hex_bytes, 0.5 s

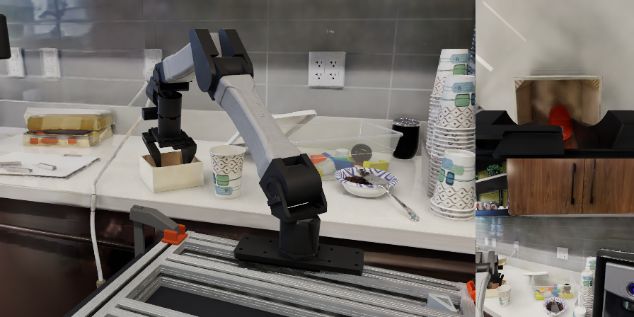R -163 337 1058, -10 97 23, 90 -1 43, 65. Camera 374, 0 27 96, 100 0 0

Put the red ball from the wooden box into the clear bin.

8038017FB7FA805805211
